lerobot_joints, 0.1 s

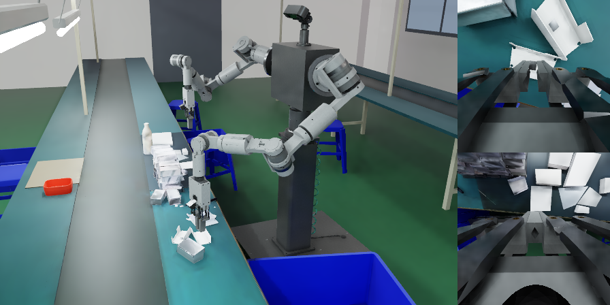R joints 127 -53 -83 -105 56 139 34, 367 -454 247, -1 2 -100, 1 -100 -2, 0. L joints 36 74 -32 -62 -56 83 -70, 526 290 52, 0 0 -100, 29 -96 0, 11. Camera 924 1745 915, -31 -89 -34, -94 33 0
{"right_j1.pos": 127.3, "right_j2.pos": -52.7, "right_j3.pos": -82.7, "right_j4.pos": -104.7, "right_j5.pos": 55.9, "right_j6.pos": 139.4, "right_j7.pos": 33.6, "right_grip.pos": 0, "left_j1.pos": 35.8, "left_j2.pos": 74.0, "left_j3.pos": -32.1, "left_j4.pos": -62.1, "left_j5.pos": -55.8, "left_j6.pos": 82.6, "left_j7.pos": -70.2, "left_grip.pos": 15}

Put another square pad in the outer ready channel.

{"right_j1.pos": 127.3, "right_j2.pos": -52.7, "right_j3.pos": -82.7, "right_j4.pos": -104.7, "right_j5.pos": 55.9, "right_j6.pos": 139.4, "right_j7.pos": 33.6, "right_grip.pos": 0, "left_j1.pos": 36.1, "left_j2.pos": 74.5, "left_j3.pos": -32.0, "left_j4.pos": -60.9, "left_j5.pos": -55.6, "left_j6.pos": 81.8, "left_j7.pos": -69.7, "left_grip.pos": 12}
